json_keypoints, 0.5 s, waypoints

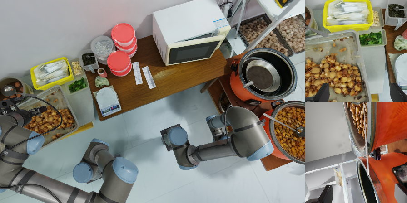R -98 -860 173, 14 -98 -17, 18 19 -97, 88. L 379 367 425, 48 -1 -88, -1 -100 1, 88. Camera 0 -135 1242, 25 -9 -96, -35 -94 0
{"right": {"points": [-114.4, -742.5, 193.0, -107.1, -869.9, 224.9, -88.0, -849.4, 121.0]}, "left": {"points": [321.0, 368.8, 529.7, 378.6, 313.4, 425.2, 379.6, 421.0, 424.1]}}

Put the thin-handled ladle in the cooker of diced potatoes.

{"right": {"points": [-114.6, -742.3, 195.3, -107.0, -869.6, 227.6, -88.0, -849.4, 123.8]}}
